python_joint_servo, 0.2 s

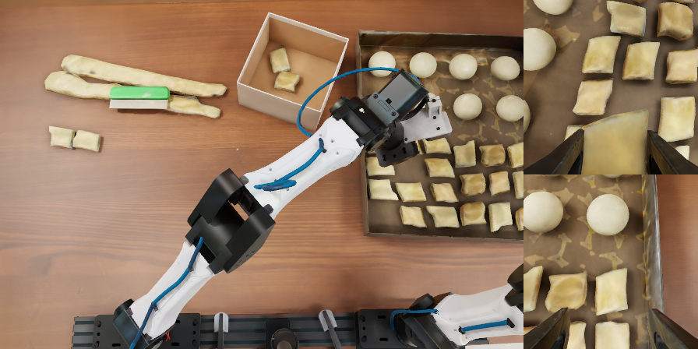R joints -53 100 69 -30 -30 -45, 315 -528 125, 64 -1 -77, -2 -100 0, 51. L joints -51 140 125 -41 17 25, 340 -253 116, 11 -61 -79, -99 -16 -2, 37. Camera 38 27 919, 29 0 -96, -2 -100 -1
right.servo_j([-0.921, 1.754, 1.197, -0.528, -0.530, -0.783])
right.gripper.move(0.051)
left.servo_j([-0.898, 2.443, 2.183, -0.718, 0.289, 0.431])
left.gripper.move(0.037)

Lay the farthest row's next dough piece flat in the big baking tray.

right.gripper.move(0.053)
left.servo_j([-0.916, 2.660, 2.412, -0.787, 0.403, 0.555])
left.gripper.move(0.035)
